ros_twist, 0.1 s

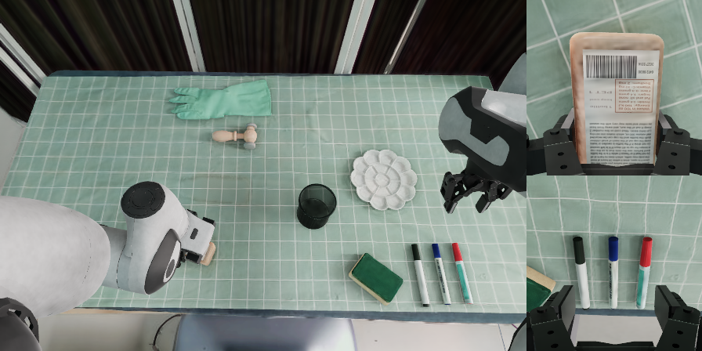R 464 -401 174, -37 -3 -93, 10 -100 0, 57. L 364 207 28, -1 0 -100, -97 26 1, 48. Camera 191 -7 873, 41 5 -91, 8 -100 -2

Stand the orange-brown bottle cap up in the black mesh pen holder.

right_twist: {linear: {x: 0.033, y: 0.043, z: 0.112}, angular: {x: 0.00, y: 0.00, z: 0.00}}
right_gripper: {position: 0.063}
left_twist: {linear: {x: -0.002, y: 0.000, z: 0.065}, angular: {x: 0.00, y: 0.00, z: 0.00}}
left_gripper: {position: 0.008}
